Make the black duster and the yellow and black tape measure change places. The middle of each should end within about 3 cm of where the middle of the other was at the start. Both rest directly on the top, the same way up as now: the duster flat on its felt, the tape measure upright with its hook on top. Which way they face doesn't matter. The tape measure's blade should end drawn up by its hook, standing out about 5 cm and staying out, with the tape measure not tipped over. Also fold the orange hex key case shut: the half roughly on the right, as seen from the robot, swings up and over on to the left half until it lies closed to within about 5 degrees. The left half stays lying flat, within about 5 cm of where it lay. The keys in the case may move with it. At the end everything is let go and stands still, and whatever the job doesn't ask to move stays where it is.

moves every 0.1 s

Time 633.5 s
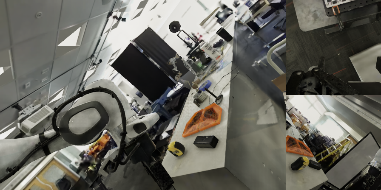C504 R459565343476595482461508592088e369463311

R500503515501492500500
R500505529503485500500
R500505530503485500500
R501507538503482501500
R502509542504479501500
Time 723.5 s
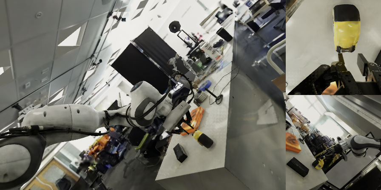C504 R493586435500596530400503491030e415475341

R503499503
R503499504
R502499504
R502499503
R501500502
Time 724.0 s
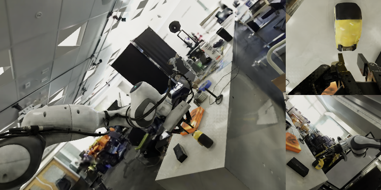C504 R494586436502595531400504491030e415475341

hold
hold
hold
R501506500
R501511500
R501514500
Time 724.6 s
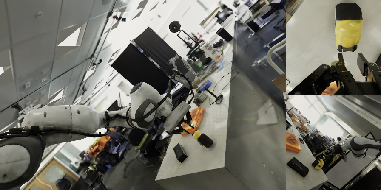C504 R494587435502595531400505491030e415475341

R502515501
R503514503
R503512503
R504510503
R503508503
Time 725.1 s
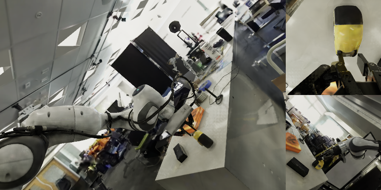C504 R493590435502595531400505492030e416476341

R503507503
R503507503
R503506503
R503506503
R503506503500500500469
R503506503500500500469
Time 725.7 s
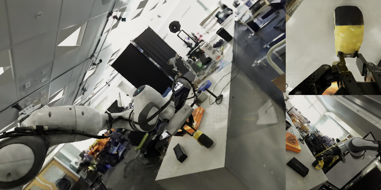C504 R493590435502595532400505492025e416476342

R503505503500500500472
R503505503500500500477
R503505503500500500477
R503505503500500500477
R502505502
R502505502
R502505502
R502505502
R502501502
R502497502
R502490502
R501484502
R501475501
R500467501
R499462500
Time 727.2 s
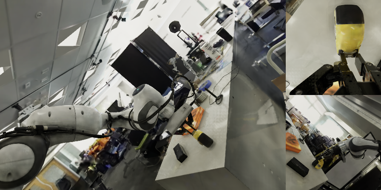C504 R494589436503595532401506492023e416476341

R498459498
R497463497
R496468496
R496475496
R496480496
